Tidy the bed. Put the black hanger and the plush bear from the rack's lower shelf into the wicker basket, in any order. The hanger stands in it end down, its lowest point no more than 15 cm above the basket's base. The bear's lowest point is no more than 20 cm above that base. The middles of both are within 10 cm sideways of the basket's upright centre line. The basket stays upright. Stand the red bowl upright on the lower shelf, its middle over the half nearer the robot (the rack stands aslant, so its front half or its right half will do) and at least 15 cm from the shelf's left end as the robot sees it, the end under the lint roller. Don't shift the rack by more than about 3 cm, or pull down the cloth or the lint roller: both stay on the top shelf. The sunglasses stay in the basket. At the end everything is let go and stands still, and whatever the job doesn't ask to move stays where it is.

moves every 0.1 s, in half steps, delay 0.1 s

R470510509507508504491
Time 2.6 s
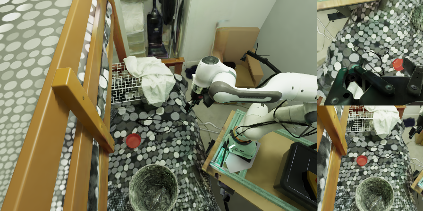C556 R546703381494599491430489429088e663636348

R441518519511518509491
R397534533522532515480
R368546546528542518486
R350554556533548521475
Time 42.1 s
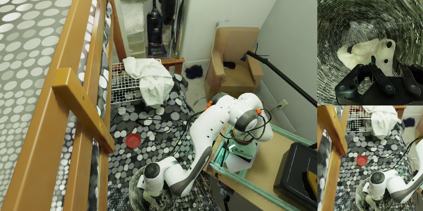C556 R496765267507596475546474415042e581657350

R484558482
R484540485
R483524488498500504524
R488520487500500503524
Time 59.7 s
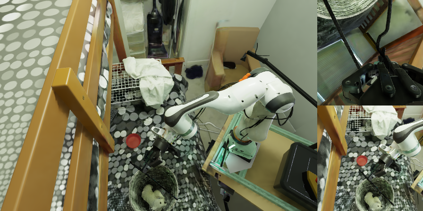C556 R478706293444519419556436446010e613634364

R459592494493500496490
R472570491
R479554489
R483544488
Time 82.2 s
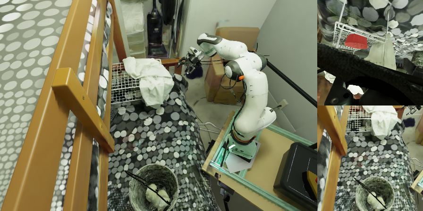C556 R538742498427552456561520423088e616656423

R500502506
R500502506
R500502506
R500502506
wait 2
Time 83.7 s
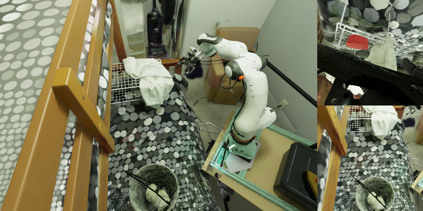C556 R538743499427553457560520423088e616656423

hold
hold
hold
hold
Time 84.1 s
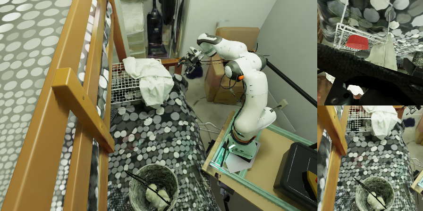C556 R538743499427553457560520423088e616656423

done
